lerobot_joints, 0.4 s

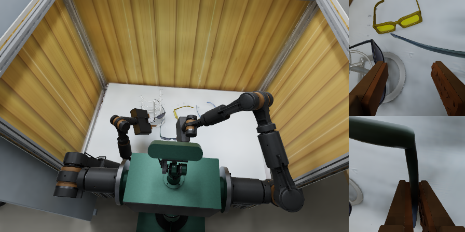R joints 24 108 129 93 116 -24 -10, 336 -7 121, 8 21 -97, -98 -15 -12, 4. L joints -97 -121 127 -139 8 120 48, 407 142 160, 41 -57 -71, -91 -31 -27, 33. Camera -179 0 1198, 53 2 -85, 7 -100 2
{"right_j1.pos": 23.5, "right_j2.pos": 108.1, "right_j3.pos": 129.4, "right_j4.pos": 93.4, "right_j5.pos": 116.1, "right_j6.pos": -23.9, "right_j7.pos": -9.7, "right_grip.pos": 6, "left_j1.pos": -96.9, "left_j2.pos": -121.5, "left_j3.pos": 127.5, "left_j4.pos": -138.6, "left_j5.pos": 8.1, "left_j6.pos": 120.4, "left_j7.pos": 47.9, "left_grip.pos": 46}

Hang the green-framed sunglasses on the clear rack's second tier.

{"right_j1.pos": 23.5, "right_j2.pos": 108.1, "right_j3.pos": 129.4, "right_j4.pos": 93.4, "right_j5.pos": 116.1, "right_j6.pos": -23.9, "right_j7.pos": -9.8, "right_grip.pos": 2, "left_j1.pos": -96.9, "left_j2.pos": -122.5, "left_j3.pos": 127.1, "left_j4.pos": -137.7, "left_j5.pos": 2.0, "left_j6.pos": 122.7, "left_j7.pos": 48.4, "left_grip.pos": 47}
